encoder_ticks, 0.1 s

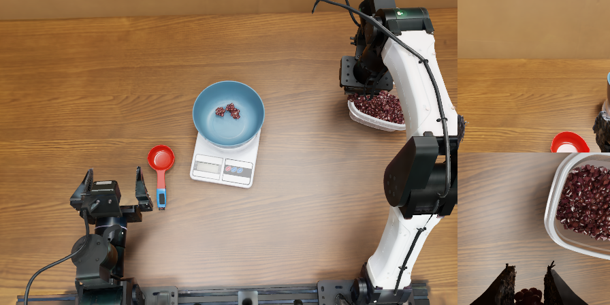R joints 1 122 114 -80 0 9, 429 -248 157, 8 -1 -100, -13 -99 0, 17. L joints 3 2 1 -5 2 1, 245 256 186, 99 2 -11, 2 -100 -1, 94. Camera 26 31 913, 33 0 -94, -3 -100 -1
2057,3434,3348,1135,2049,2151,17,2085,2067,2061,1986,2066,2060,94

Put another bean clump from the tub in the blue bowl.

2118,3409,3319,1152,2039,2158,4,2085,2067,2061,1986,2066,2060,94
